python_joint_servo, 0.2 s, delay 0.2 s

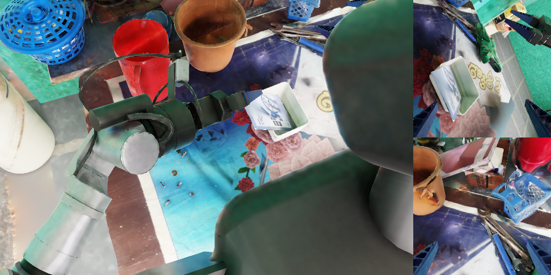R joints 0 -49 -14 -127 -51 60 -86, 446 -316 203, 80 22 -56, 28 -96 2, 103. L joints -26 51 -33 -119 88 39 69, 336 -29 195, 24 -89 -38, -39 -44 81, 103. Camera 20 185 842, 37 -16 -91, -40 -92 0
right.servo_j([0.001, -0.854, -0.239, -2.223, -0.899, 1.049, -1.497])
right.gripper.move(0.103)
left.servo_j([-0.457, 0.882, -0.568, -2.080, 1.530, 0.685, 1.211])
left.gripper.move(0.103)

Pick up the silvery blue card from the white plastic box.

left.servo_j([-0.747, 0.961, -0.906, -1.941, 1.694, 0.585, 1.051])
